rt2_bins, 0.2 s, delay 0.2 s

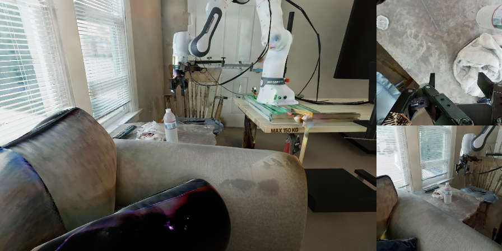R 531 -32 232, 6 6 -100, 69 72 8, 68. Camera 491 1132 469, -2 -94 -34, -100 2 0

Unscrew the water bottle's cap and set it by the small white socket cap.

0 138 168 131 127 132 97 73
